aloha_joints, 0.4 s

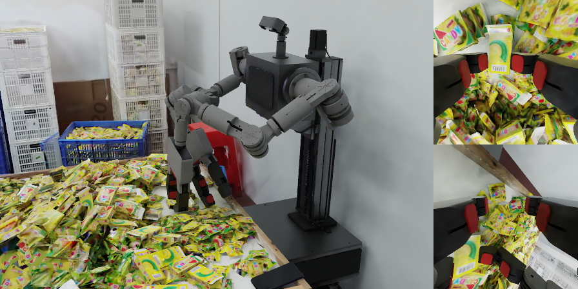R joints 166 -115 -114 -31 -124 -96 20, 347 163 60, -25 58 -77, -30 71 63, 106. L joints -145 -96 144 -67 -46 95 123, 508 127 32, 2 -19 -98, 2 98 -19, 29. Camera 903 1675 883, -32 -88 -34, -94 34 0
[-2.537, -1.679, 2.510, -1.161, -0.807, 1.664, 2.151, 0.27, 2.890, -2.012, -1.984, -0.549, -2.162, -1.676, 0.343, 1.00]

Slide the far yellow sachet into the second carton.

[-2.537, -1.679, 2.510, -1.161, -0.807, 1.664, 2.151, 0.18, 2.649, -1.967, -1.941, -0.951, -2.336, -1.737, 0.562, 1.00]
